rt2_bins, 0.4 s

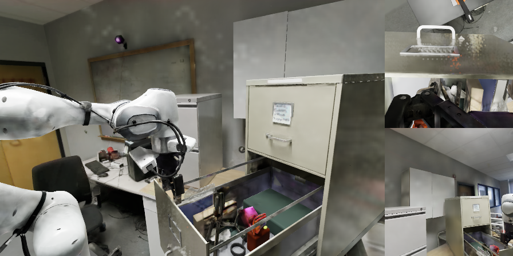R 250 -199 410, 3 0 -100, 43 90 2, 87. Camera -155 -573 764, 80 55 -23, 56 -83 -5

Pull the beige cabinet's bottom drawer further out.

0 143 122 139 129 128 128 0
